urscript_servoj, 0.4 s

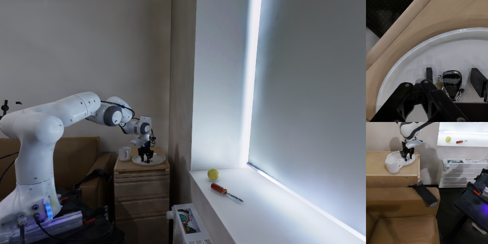R joints 12 72 10 -51 -10 122 15, 744 237 56, -1 1 -100, -9 100 1, 56. Camera -214 -837 553, 79 60 -13, 61 -80 2
servoj([0.2179, 1.2513, 0.1673, -0.8944, -0.1736, 2.1226, 0.2588])
rq_move(93)

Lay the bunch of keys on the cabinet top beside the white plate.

servoj([0.2278, 1.2777, 0.1575, -0.8465, -0.1763, 2.1066, 0.2718])
rq_move(92)
